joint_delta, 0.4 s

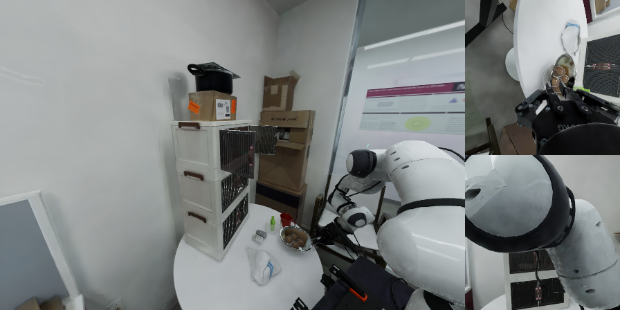R joints -55 64 -2 -96 60 124 -57, 400 -355 91, 45 56 -70, 58 42 70, 26. Camera 71 404 831, 84 -48 -26, -50 -87 -2

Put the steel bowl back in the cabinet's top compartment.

R514532507522513532499501
